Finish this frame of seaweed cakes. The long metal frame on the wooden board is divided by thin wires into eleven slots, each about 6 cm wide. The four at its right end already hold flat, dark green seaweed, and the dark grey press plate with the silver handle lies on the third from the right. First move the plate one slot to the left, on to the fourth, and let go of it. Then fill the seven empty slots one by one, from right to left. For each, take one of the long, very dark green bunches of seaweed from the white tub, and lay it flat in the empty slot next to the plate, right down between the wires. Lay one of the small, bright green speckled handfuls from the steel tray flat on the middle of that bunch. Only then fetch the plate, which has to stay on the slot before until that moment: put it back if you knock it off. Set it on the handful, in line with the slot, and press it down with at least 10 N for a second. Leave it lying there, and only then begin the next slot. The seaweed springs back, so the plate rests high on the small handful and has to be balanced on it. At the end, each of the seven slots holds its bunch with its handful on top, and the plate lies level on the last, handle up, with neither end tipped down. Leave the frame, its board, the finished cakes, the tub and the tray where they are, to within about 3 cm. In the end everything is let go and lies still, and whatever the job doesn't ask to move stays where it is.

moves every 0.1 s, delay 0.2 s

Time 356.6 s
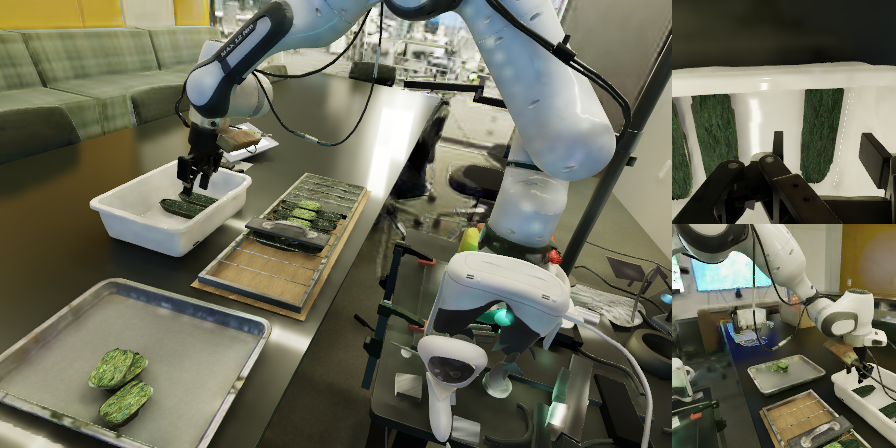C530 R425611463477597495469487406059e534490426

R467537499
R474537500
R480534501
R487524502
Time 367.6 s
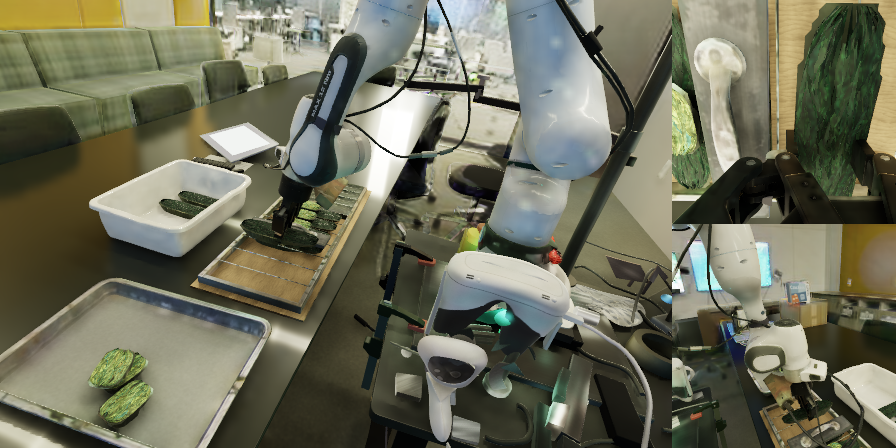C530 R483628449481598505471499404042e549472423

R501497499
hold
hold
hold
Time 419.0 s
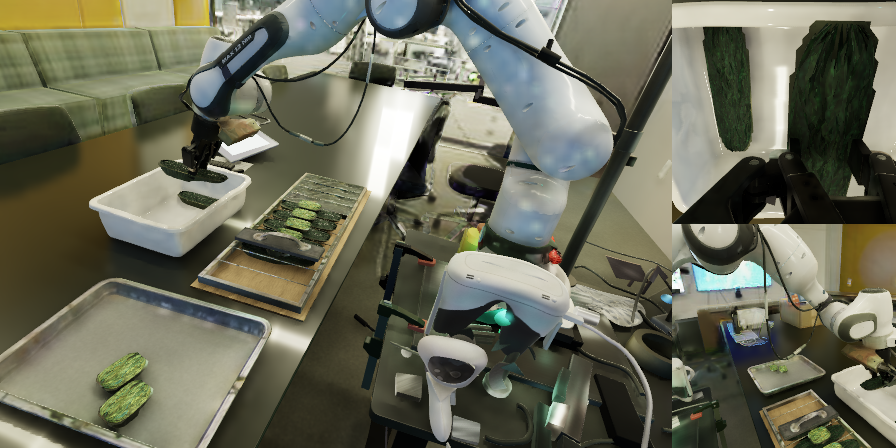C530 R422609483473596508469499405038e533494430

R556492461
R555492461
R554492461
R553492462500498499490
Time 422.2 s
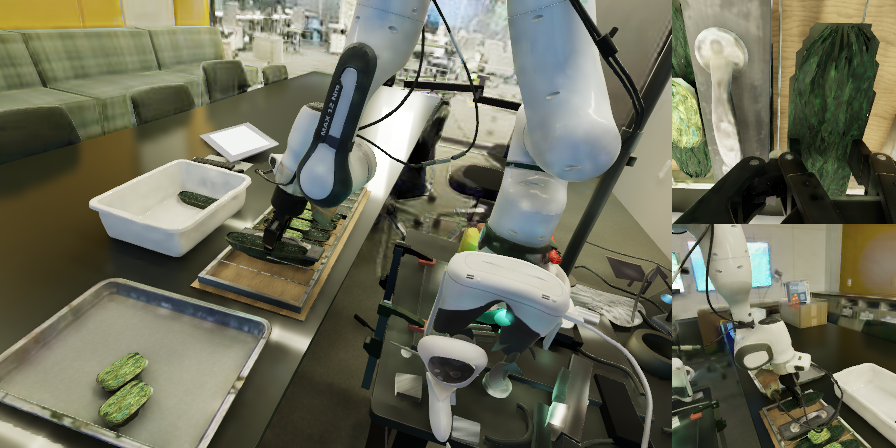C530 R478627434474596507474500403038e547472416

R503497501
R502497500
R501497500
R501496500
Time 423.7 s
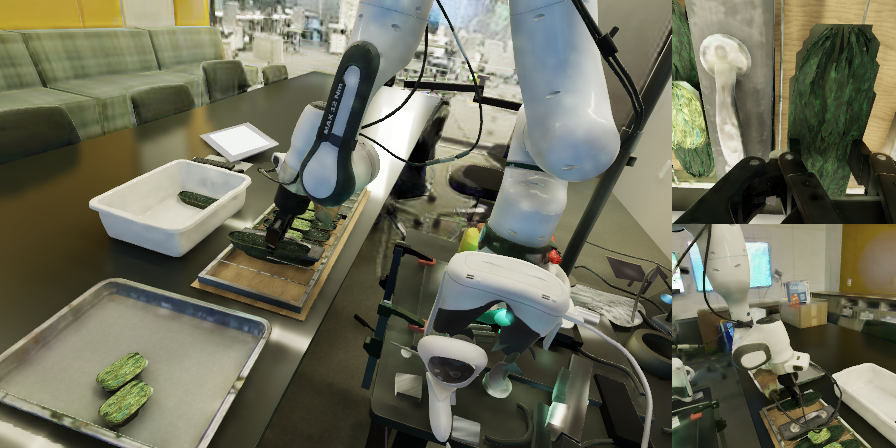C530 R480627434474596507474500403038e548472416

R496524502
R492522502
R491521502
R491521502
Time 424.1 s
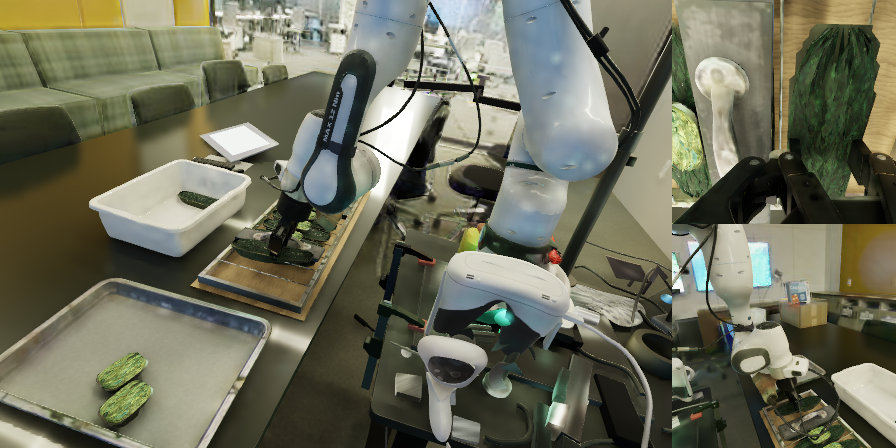C530 R482631434475597507473500404038e545474418

R491520502
R492520502501501502490
R492520502
R492518502
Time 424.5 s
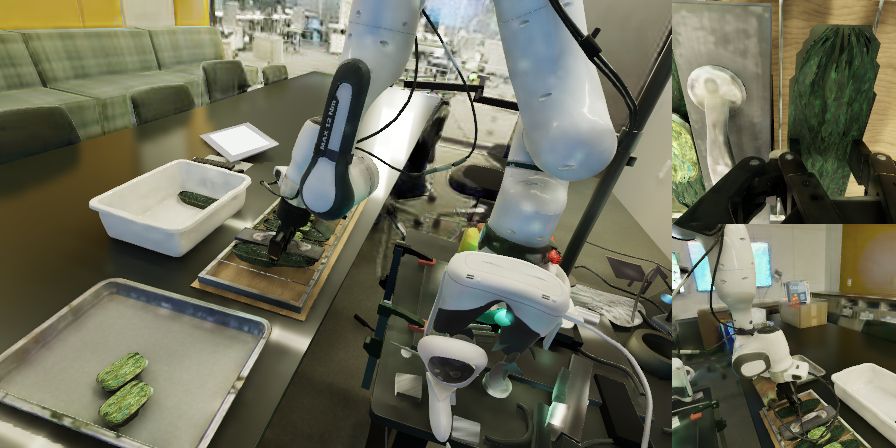C530 R482634434475597507473500404038e543477419

R492515501
R492512501
R492510501
R492509501
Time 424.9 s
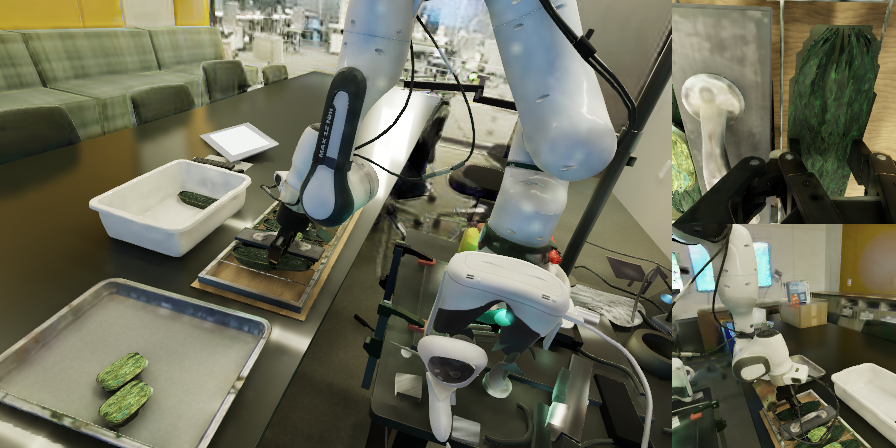C530 R482637434475596507473500404038e541479419

R492508502
R494508501
R496507501
R498504500
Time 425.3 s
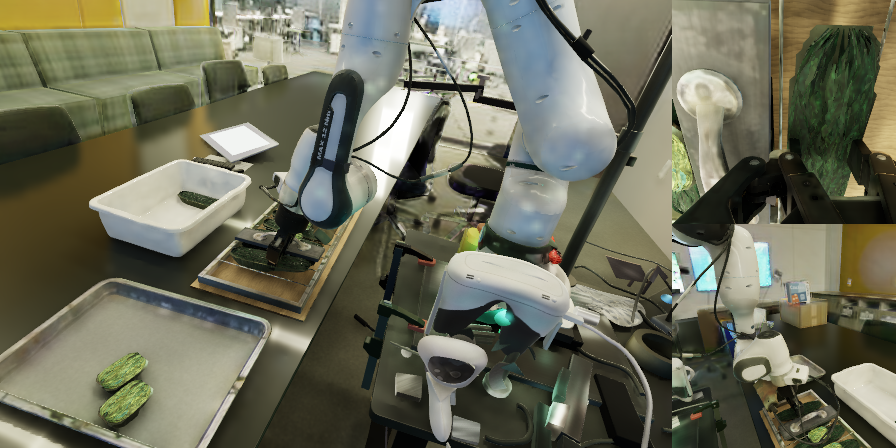C530 R481637434474596508473500404038e540480420

R499501499
hold
R500498499
R501498499
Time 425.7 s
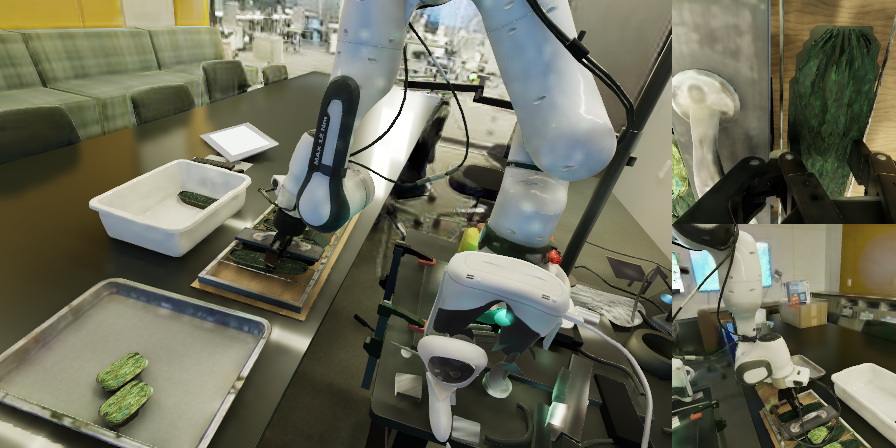C530 R480640435474596508473500404038e538482420

R501498500
R501498500
R501498500
R501498500
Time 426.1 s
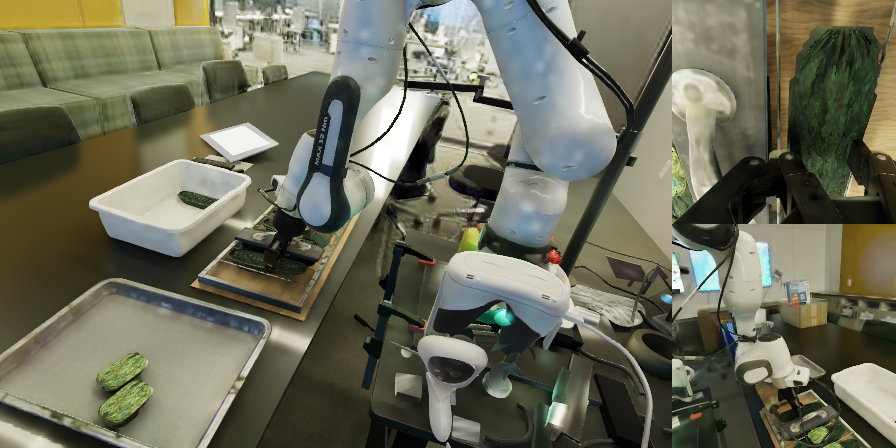C530 R479640434474596508472500404038e538482420

R501498500
R501498500
R501498500
R501498500
R501498500
R501498500
R502498500
R502499500
R503500500
R502500500
hold
R501500500500500499514
R501499500500500500510
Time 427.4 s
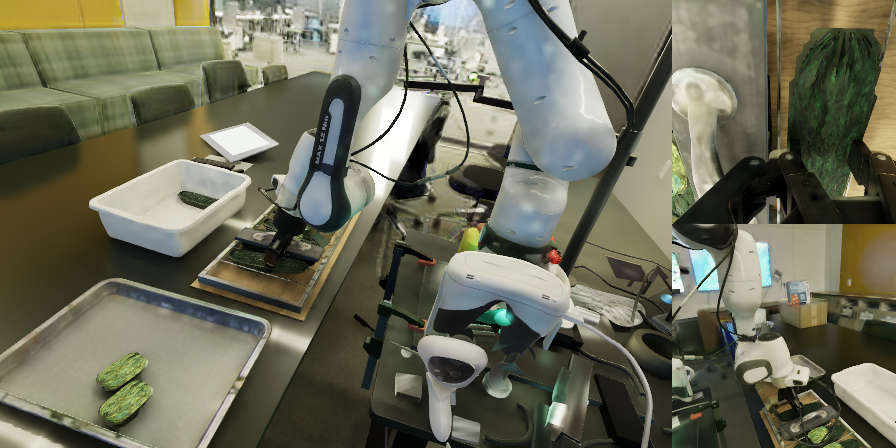C530 R480639434473596508472500404038e539482420

R501499500500500499510
hold
R500493499
R500486497
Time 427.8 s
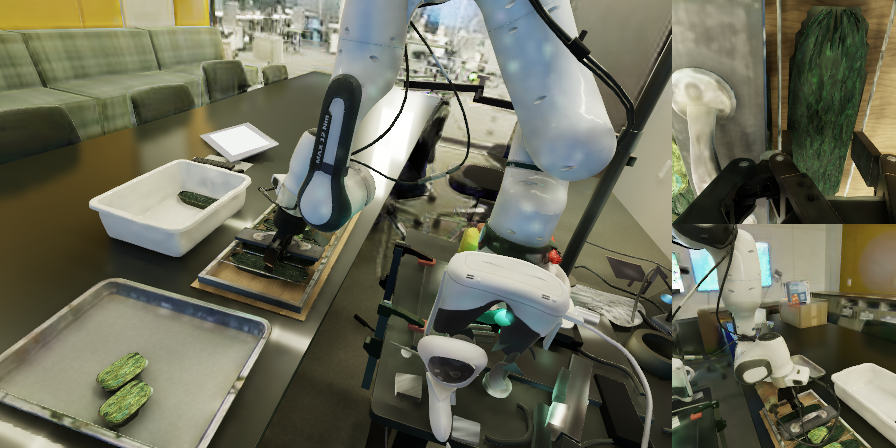C530 R480639434473596508472500404048e539481420

R499473494
R499462491
R496458482500497499500
R493458474500494499500
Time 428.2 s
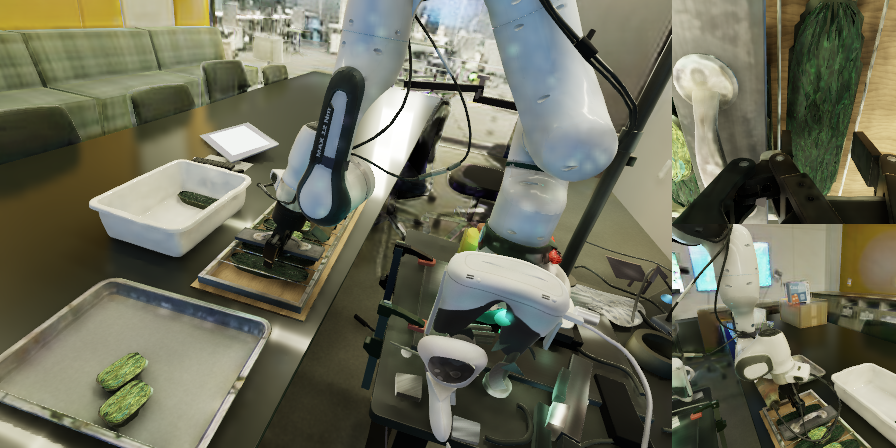C530 R479635434474596508473500404048e542478418

R490470465500490498500
R487482460501487497500
R485494459502485496500
R482502459502483496500
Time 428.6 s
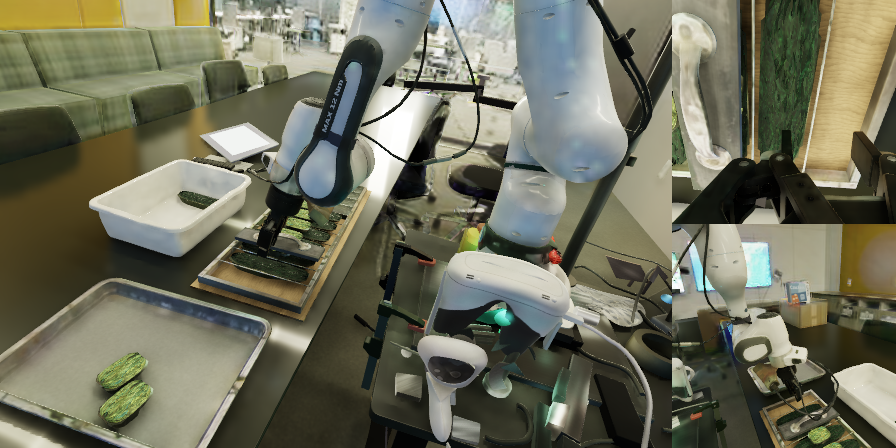C530 R476623427475597506480501402048e549470410

R477506461502481496500
R474508463502480496500
R472510465503480496500
R471513464503480497500
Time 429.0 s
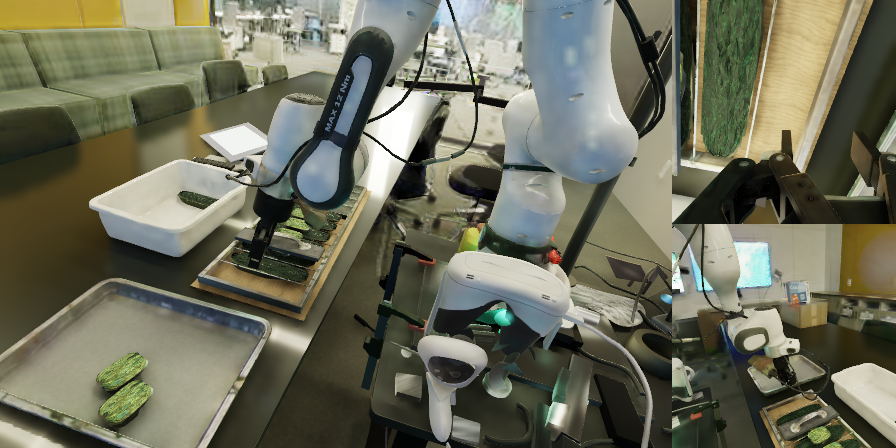C530 R473621413478597503495502400048e551469403

R471515463503480497500
R471516462503479496500
R470517462503479496500
R469516461503479496500
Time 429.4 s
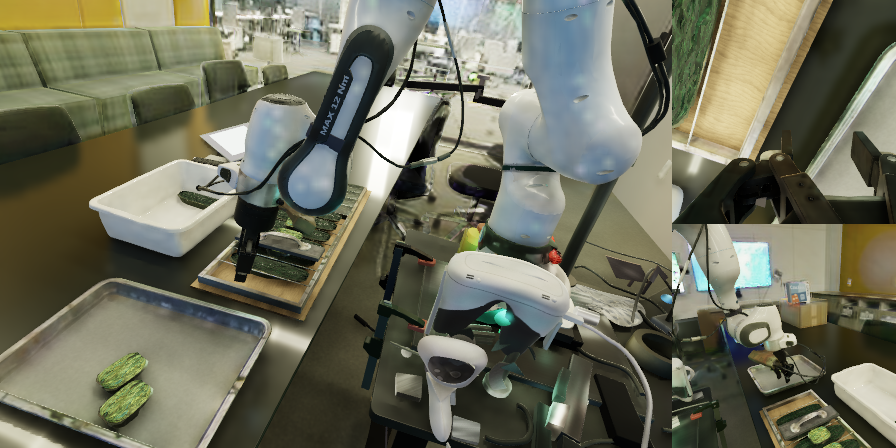C530 R468621401481598500513503401048e549470399

R469516460503480497500
R469517459503480497500
R469518458503479496500
R469518457502479496500
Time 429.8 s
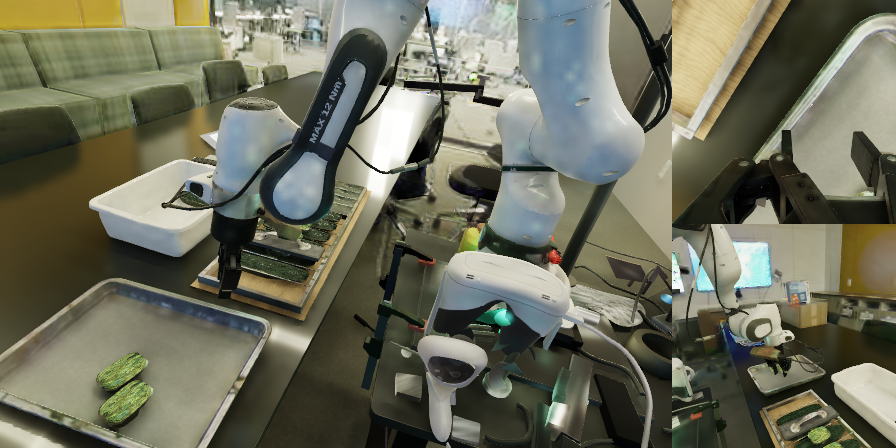C530 R462622389485599499531504405048e546473395

R469518456502479496500
R469518456501479496500
R469519455501479496500
R469519454501479496500
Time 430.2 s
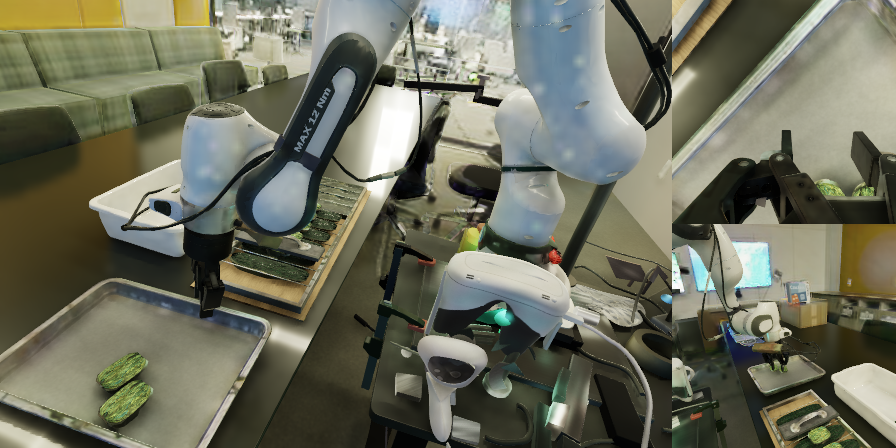C530 R456623377489599499549505413048e543477391

R469520454501479496500
R470520453501479496500
R470521453501479496500
R470521452501479497500
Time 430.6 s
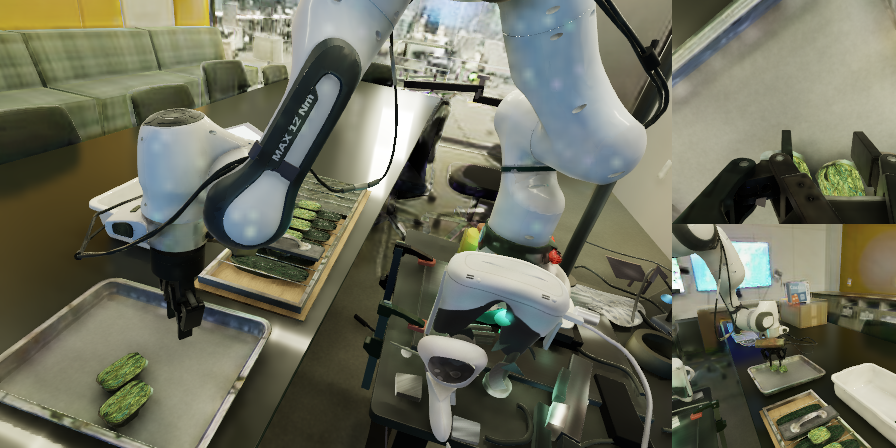C530 R450624365493600499564504423048e539482388

R471521454501480497500
R473521458500482497500
R476521464500485497500
R481520474499489498500
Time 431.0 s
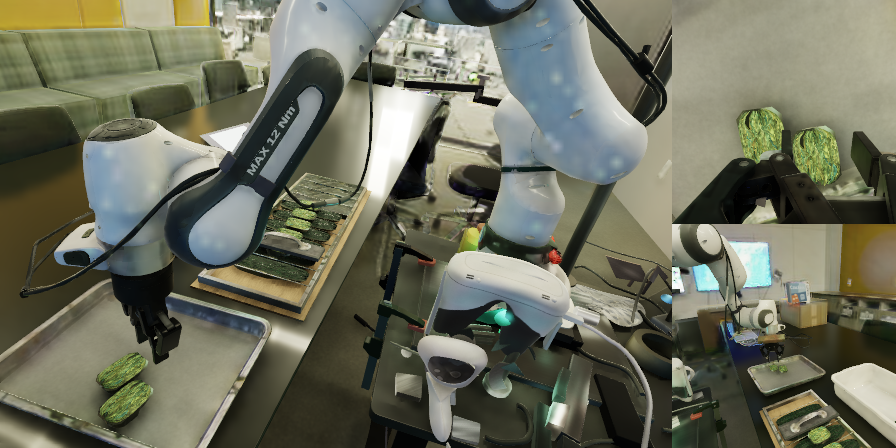C530 R444625353496600501577503436048e535489384

R484519478499490498500
R486518480499491498500
R488517480499491498500
R489517480499492498500
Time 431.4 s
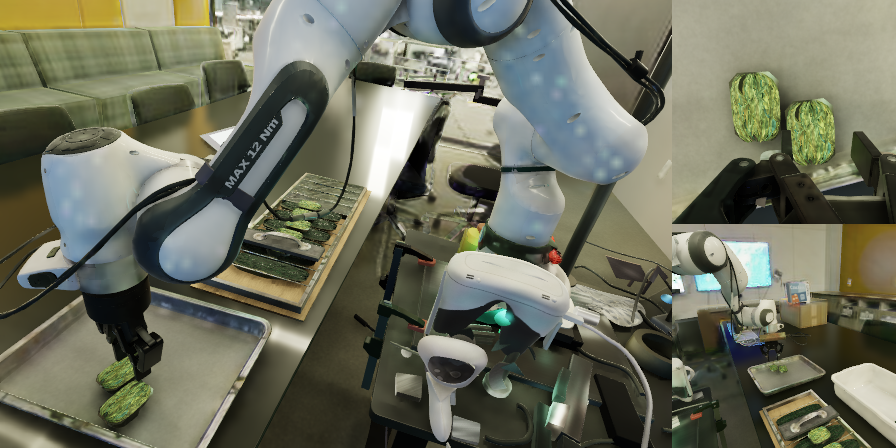C530 R440626347498600501583502444048e532494382

R490517481499492498500
R491517481499493498500
R491517482499493499500
R491517482498493499500
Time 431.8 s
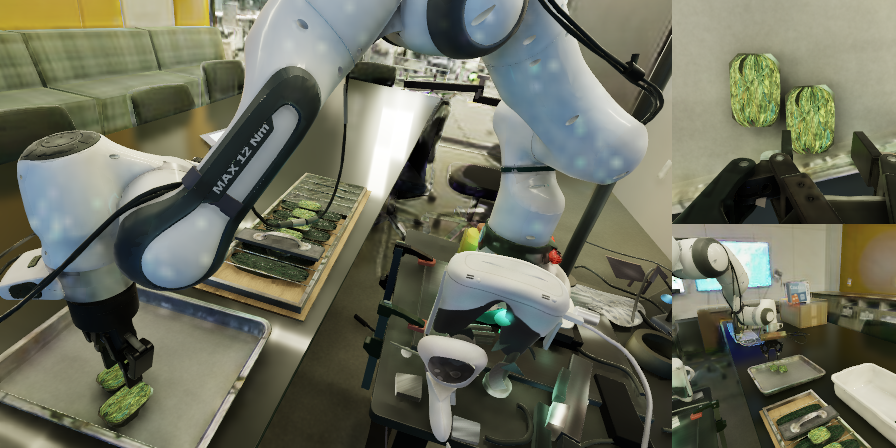C530 R438626343499600502585502448048e531497381

R493517485498494499500
R494517488498495499500
R496516490498496499500
R497516491498496499500
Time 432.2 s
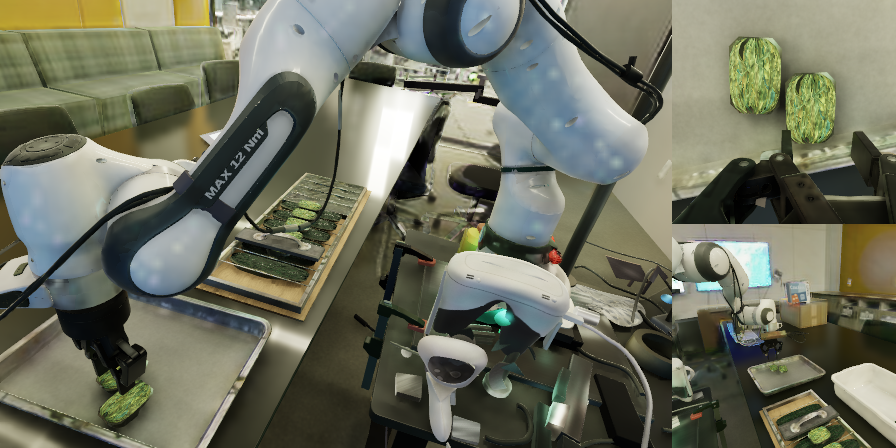C530 R437627341500600502587501451048e530499380

R497515491498497499500
R497515491498497499500
R498514493499497499500
R498510495
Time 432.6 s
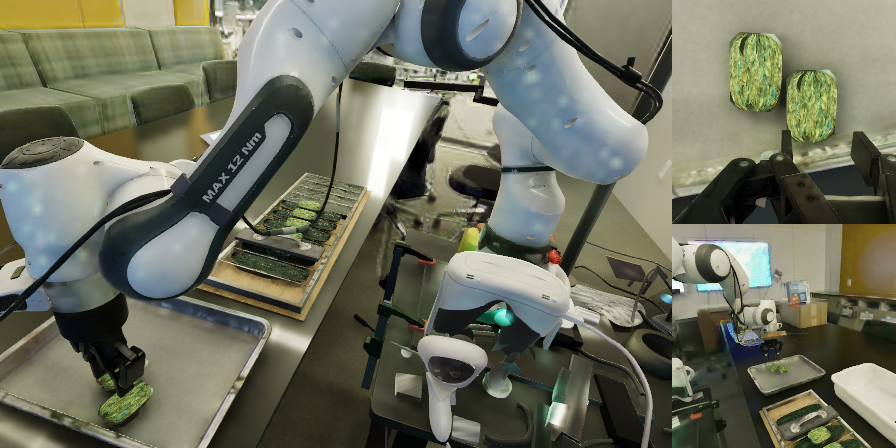C530 R436628340500600502588501452048e530500379

R498505497
hold
R500497500
R501497501
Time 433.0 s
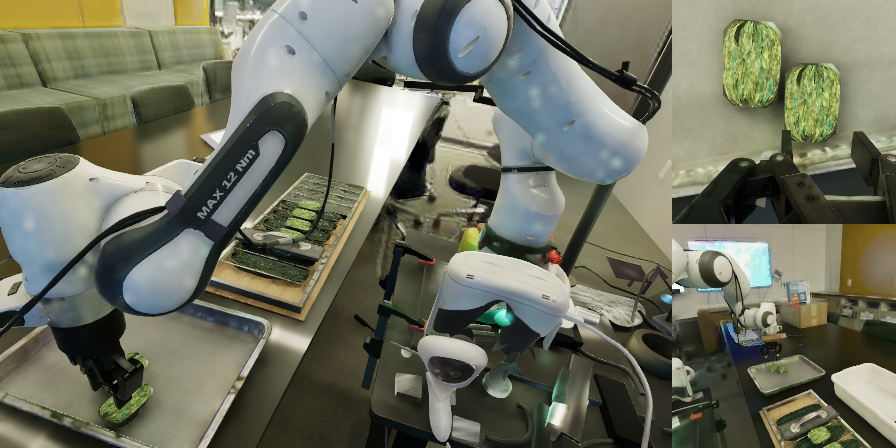C530 R436631338500600502589500454048e528504379

R502498501
R502498501
R502498501
R502498501
R502498501
R502498501
R502498500
R503498500
R502498500
R502499501
R502499501
R502500501
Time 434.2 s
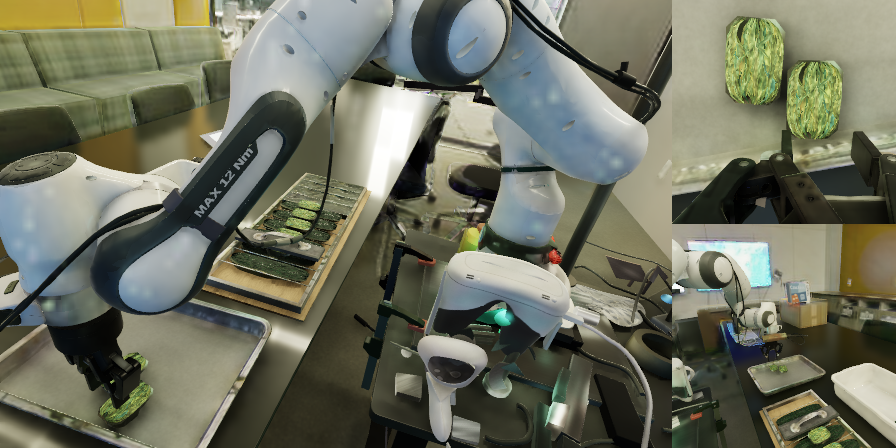C530 R435631338500600501589500454048e528504379

R502500501
hold
hold
hold
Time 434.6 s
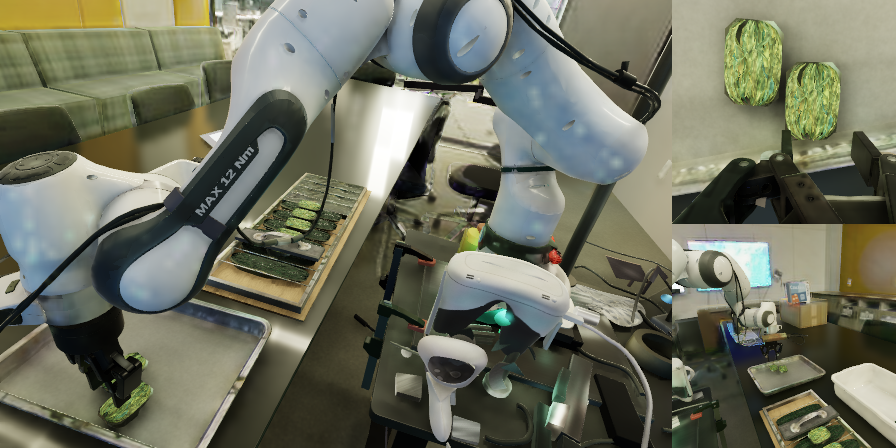C530 R436631338501600501589500454048e528504379

hold
hold
R499507499500501501517
R500513499501501501517
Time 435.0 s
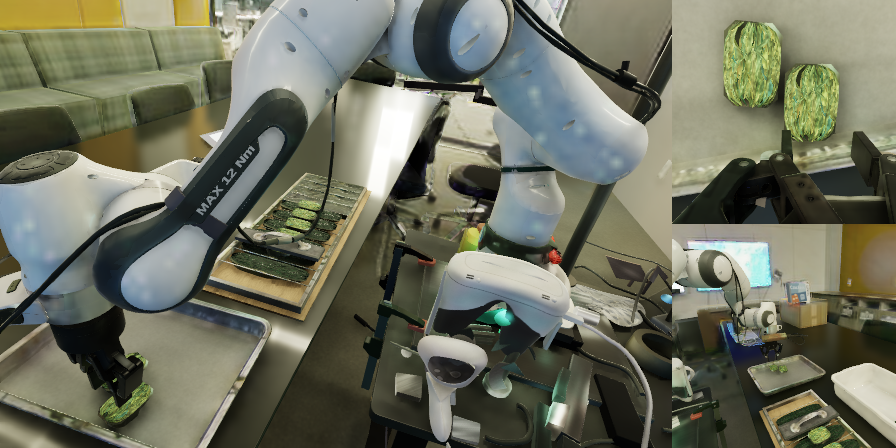C530 R436630339501600502589500454048e529503379

R499521499501501501513
R497526498502501501505
R495529498
R492524497501501503500
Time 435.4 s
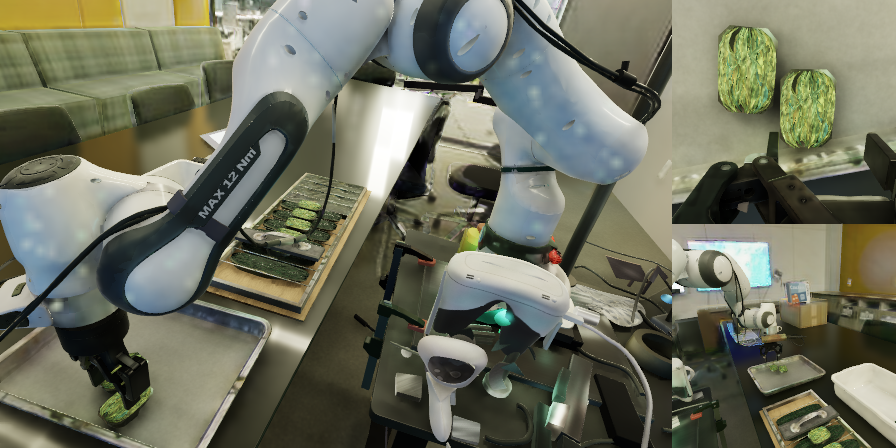C530 R437632339502600502589499454065e528504379

R490522496501501503500
R488519496501501503500
R488518497501501503500
R487518496501501503500
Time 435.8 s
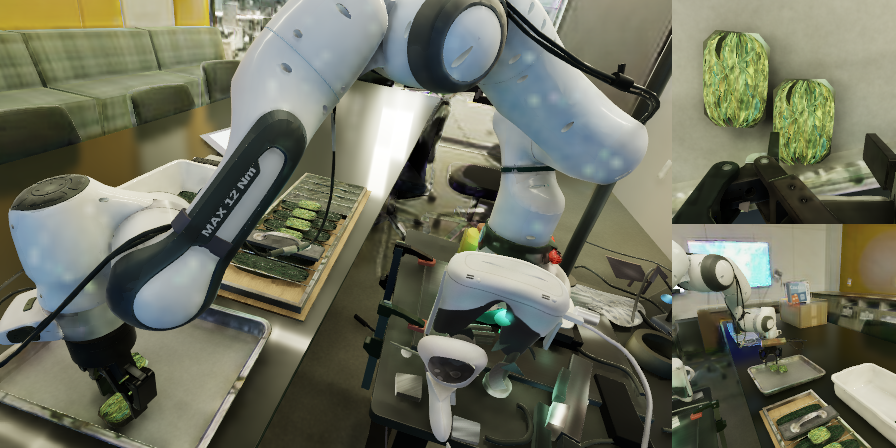C530 R439637339503600502589498454064e528506379

R487518497501501503500
R487519497502501503500
R487517497502501503500
R487515497501501504500
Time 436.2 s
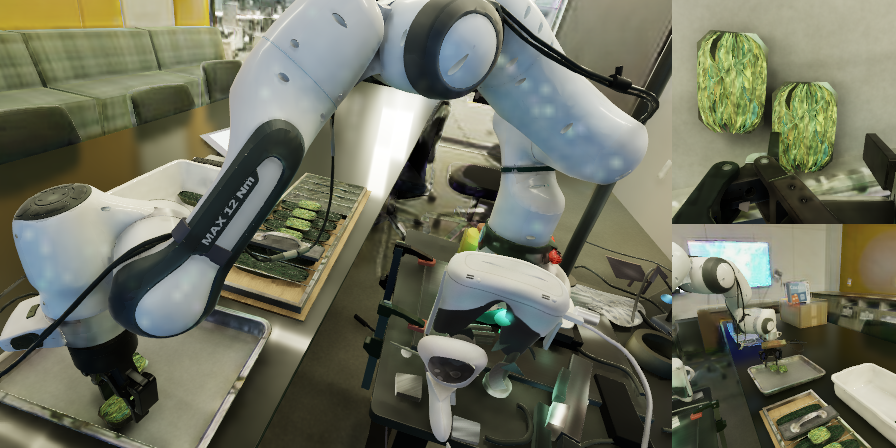C530 R439640340503600502589498454064e527508378

R487512497501501504500
R488510497502501504500
R488509497502501503500
R489508497502501503500
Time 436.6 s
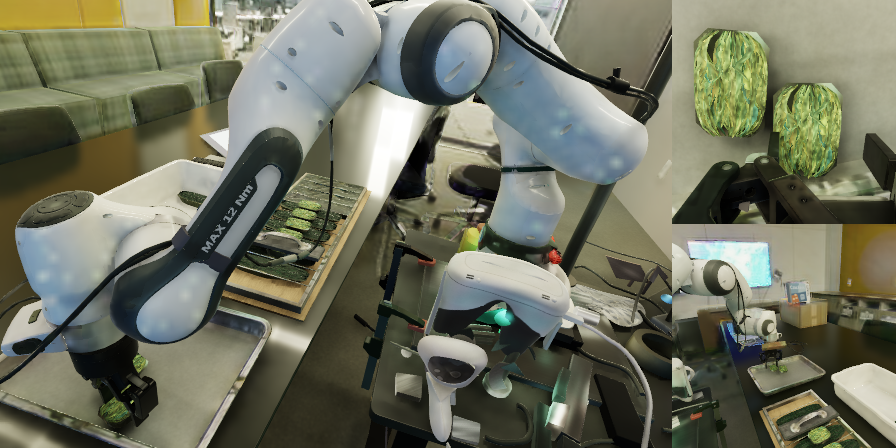C530 R439642339503600502589498454064e526510378

R490508497502501503500
R493507498
R495504499
R497501500
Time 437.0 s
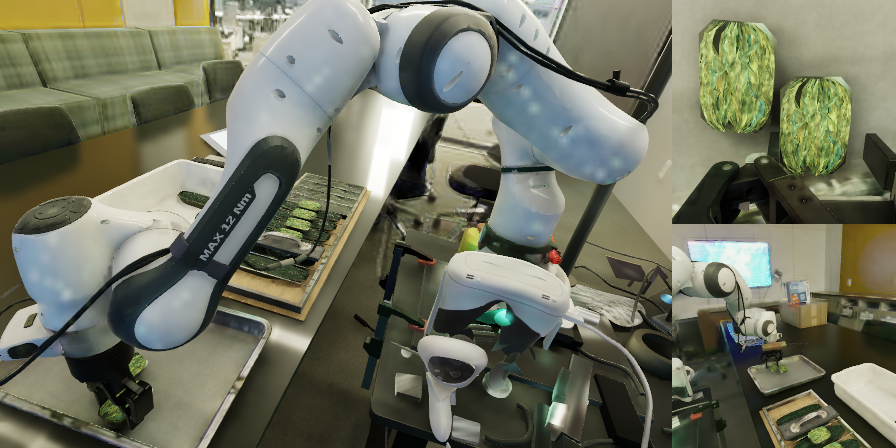C530 R437643339501600502589500454064e526511377

R499499501
R500498502
R502498501
R502498501
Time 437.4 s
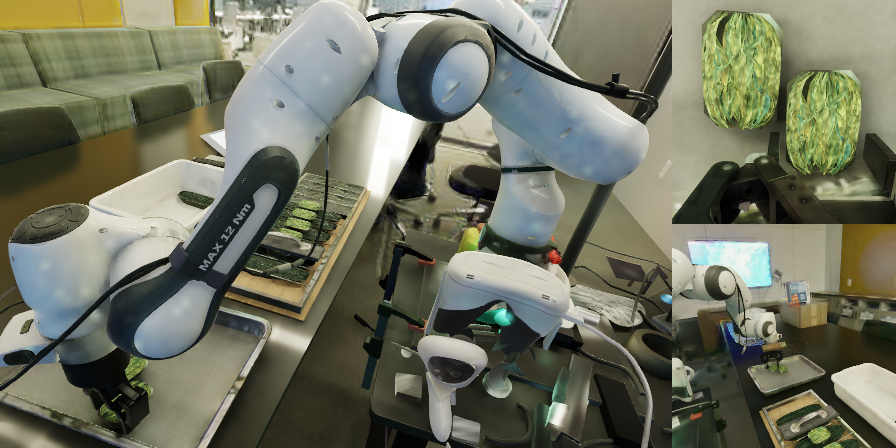C530 R435645338499600504588502453064e526513376

R503498501
R503498501
R503498501
R503498501
R503498501
R503498501
R503498501
R503498501
R503498501
R502498501
R502499500
hold
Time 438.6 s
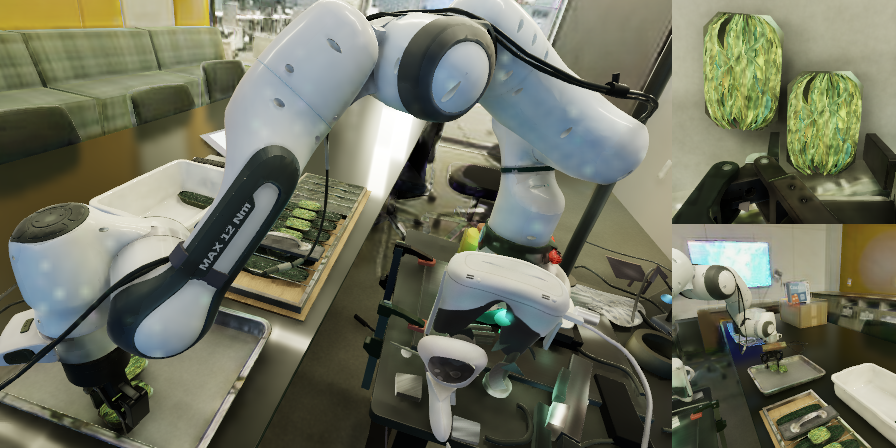C530 R435645339499600504588502453064e526513376

hold
hold
hold
R500500500499500499460
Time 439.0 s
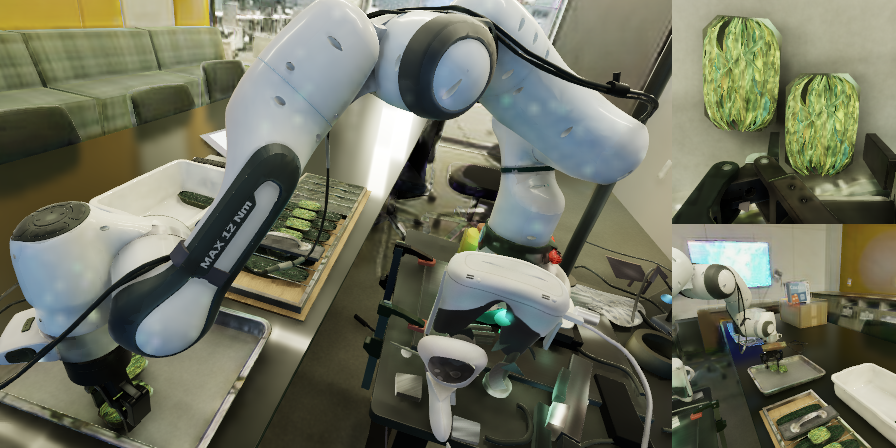C530 R436644339500600504588502453064e526513377

R500499500499500499460
R500499500500500500460
R500499500500499500460
R500500499500499500460
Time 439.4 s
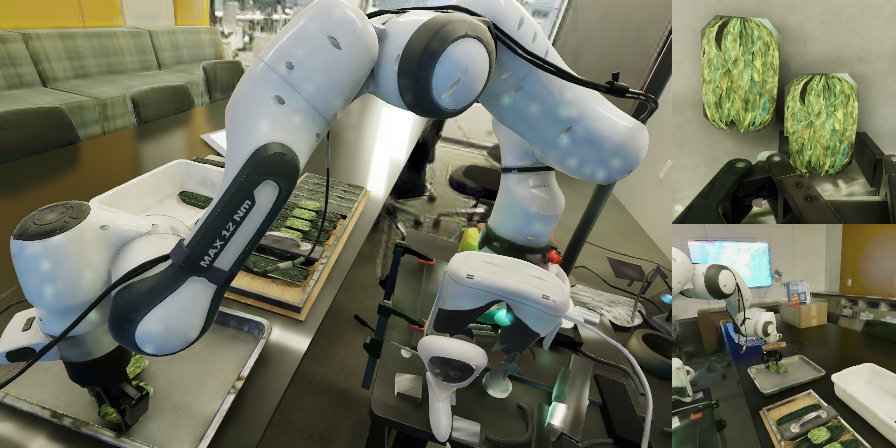C530 R436644339500600503588502453047e526513377

R500500500500499500462
R500493500500499500462
R500485500500499500462
R500471500
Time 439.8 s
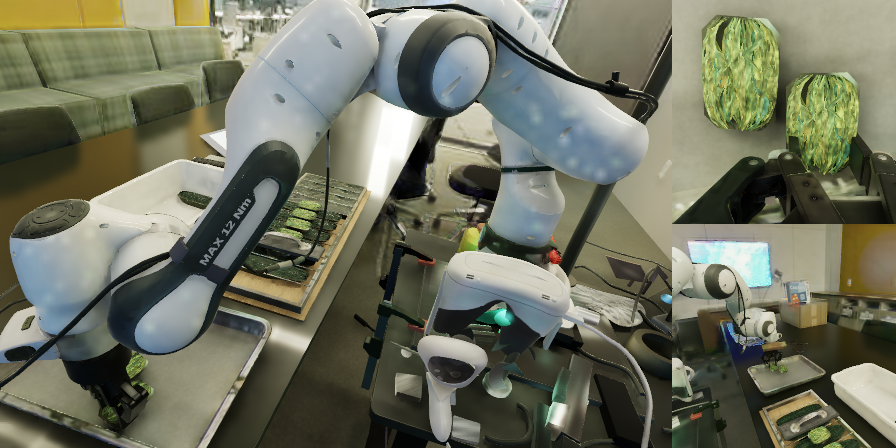C530 R436644339500600503588502453039e526512377

R501459500
R504449506500501500490
R507445513500504499490
R513457526500509499490
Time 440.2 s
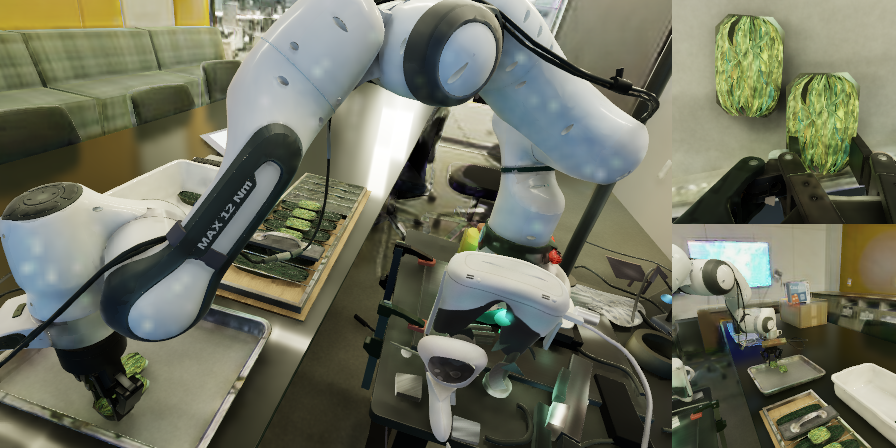C530 R435637338499600503588502453039e527508378

R518470535499514499490
R522486542499517500490
R523495544499519500490
R521499543498520501490
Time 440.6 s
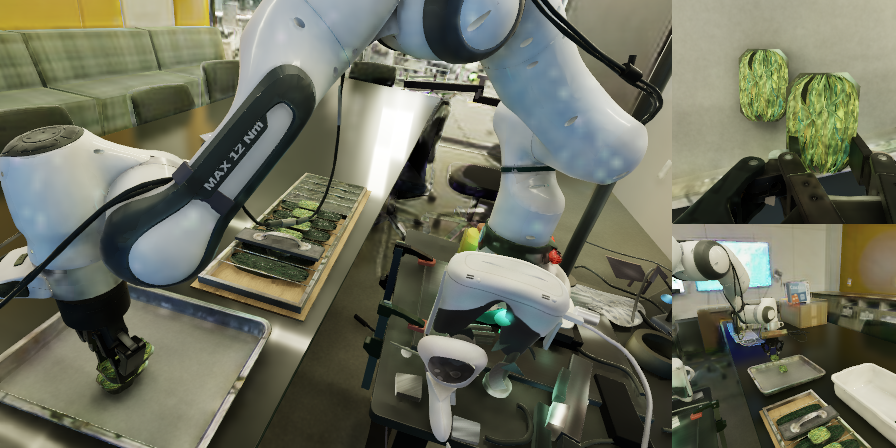C530 R437624345500600504585502447039e531497381

R520499541497521502490
R518498541497521503490
R518496541497521503490
R517495540498521503490
